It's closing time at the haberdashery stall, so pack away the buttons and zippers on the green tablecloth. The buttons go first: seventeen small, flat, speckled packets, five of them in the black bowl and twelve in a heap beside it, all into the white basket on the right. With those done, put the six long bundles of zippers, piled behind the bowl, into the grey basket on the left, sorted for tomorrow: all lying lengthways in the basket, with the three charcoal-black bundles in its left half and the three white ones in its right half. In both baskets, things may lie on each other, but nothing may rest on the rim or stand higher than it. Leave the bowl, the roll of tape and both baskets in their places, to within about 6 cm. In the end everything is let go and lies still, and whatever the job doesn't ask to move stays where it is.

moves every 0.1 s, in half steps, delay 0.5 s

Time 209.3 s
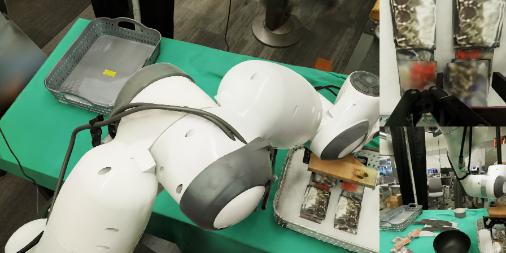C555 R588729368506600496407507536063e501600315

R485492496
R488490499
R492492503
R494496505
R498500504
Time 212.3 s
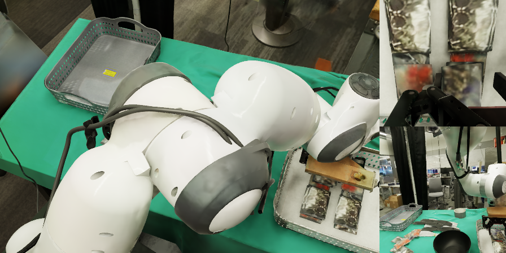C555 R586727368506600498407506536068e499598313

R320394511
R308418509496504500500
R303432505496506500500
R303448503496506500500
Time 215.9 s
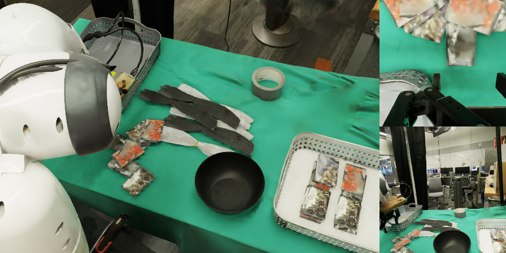C555 R442724405508599506448509415070e455583315

R532458478496578504500
R534466476495588507500
R533476474495592509500
R531486474495592509500
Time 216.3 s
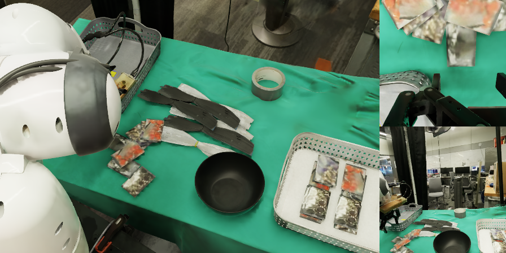C555 R442724405509599506444510418070e455583314

R532490476497594508500
R532494476497594508500
R531494474497594510500
R531496473497594510500
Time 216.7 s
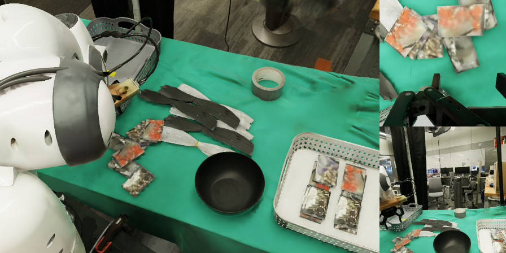C555 R447719404509600502417509444070e454581311

R533498470499594510500
R535502468499594510500
R537506466501594508500
R541518465501580508500
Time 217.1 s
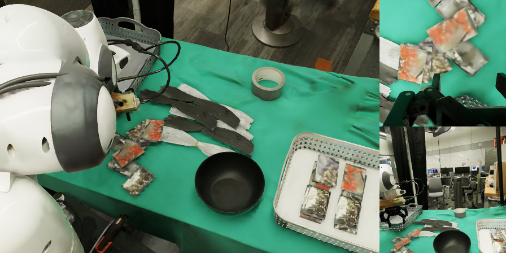C555 R452718402506600499401506488070e455581310

R543528465503566506500
R529524471503544506500
R514518476501526506500
R500510484501512506500
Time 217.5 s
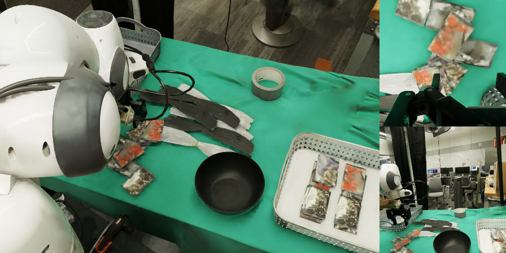C555 R457718401502600498406502535070e456581309

R495506487500506504500
R495504488500504504500
R495506487500504504500
R495504488
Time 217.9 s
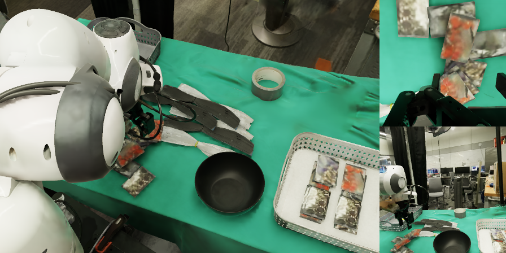C555 R464721398500600499421501562070e457581309

R497502492
R497498494
R500496498
R500494498
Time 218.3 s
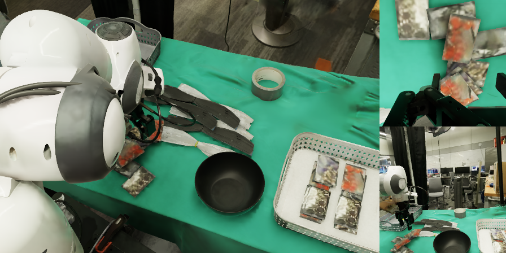C555 R464722398499600499423500564070e457581309

R502496500
hold
hold
hold
